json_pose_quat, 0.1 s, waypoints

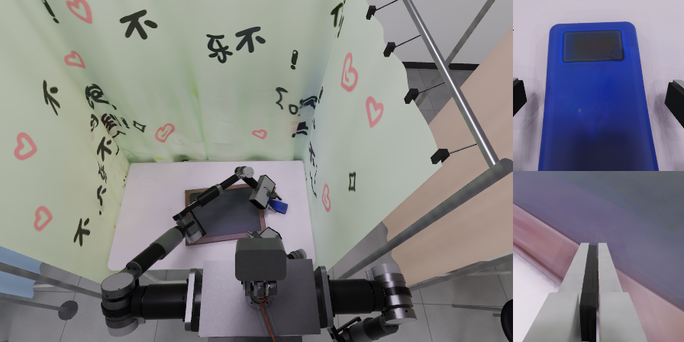R 352 25 31, 60 55 -58, 68 -74 0, 0. L 507 -123 28, -28 -65 -71, -92 39 0, 72. Camera -104 23 1408, 51 -3 -86, -3 -100 2
{"right": {"position": [0.352, 0.025, 0.031], "rotation": [0.167, -0.828, -0.323, -0.427], "gripper": 0.000}, "left": {"position": [0.507, -0.123, 0.028], "rotation": [0.318, 0.509, -0.772, 0.209], "gripper": 0.072}}

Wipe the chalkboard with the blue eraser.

{"right": {"position": [0.347, 0.021, 0.057], "rotation": [0.163, -0.830, -0.326, -0.422], "gripper": 0.040}, "left": {"position": [0.510, -0.113, 0.068], "rotation": [0.318, 0.506, -0.774, 0.211], "gripper": 0.082}}
